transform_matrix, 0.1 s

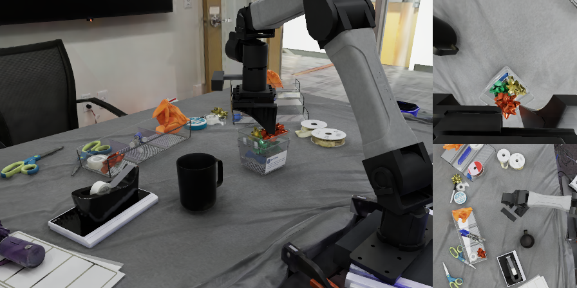R 384 -150 121, 2 -1 -100, 68 -73 2, 69. Camera -168 542 440, 68 -62 -39, -68 -73 -2
matrix: 0.730 0.683 0.023 0.384 0.683 -0.730 -0.008 -0.150 0.012 0.022 -1.000 0.121; gripper: 0.069

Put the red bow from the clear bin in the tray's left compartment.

matrix: 0.726 0.688 0.013 0.394 0.688 -0.726 0.000 -0.150 0.009 0.008 -1.000 0.106
